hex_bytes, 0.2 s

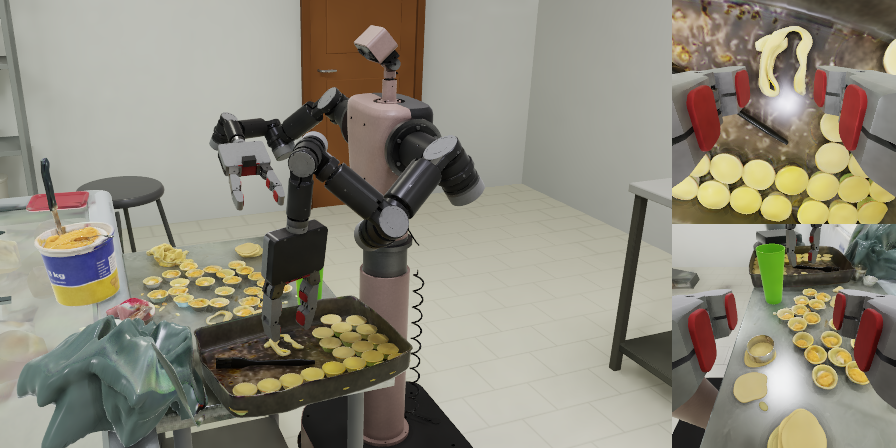R -218 642 1948, 32 41 -85, -94 3 -34, 105. L -111 784 1443, -11 99 13, 79 0 61, 72. Base. Camera 845, 0 34 94, 100 0 0

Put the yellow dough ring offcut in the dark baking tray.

8008008008008008000118598066318008008004A9800800800
